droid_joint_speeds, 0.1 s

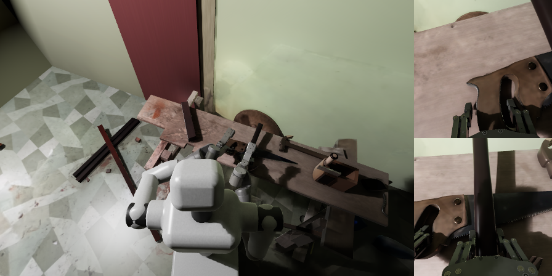R joints -16 1 -16 -131 34 51 -63, 402 -233 36, 74 -32 -60, -40 -92 1, 31. L joints -47 9 66 -93 -83 46 56, 476 -122 17, 60 -38 -71, -55 -84 -2, 55. Camera -162 -29 1145, 52 3 -85, 4 -100 -1

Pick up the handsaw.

[0.25, 0.63, 0.53, -0.15, 0.98, 0.44, 0.14, 1.00, -0.01, -0.01, 0.04, 0.00, -0.01, 0.06, 0.04, 0.83]
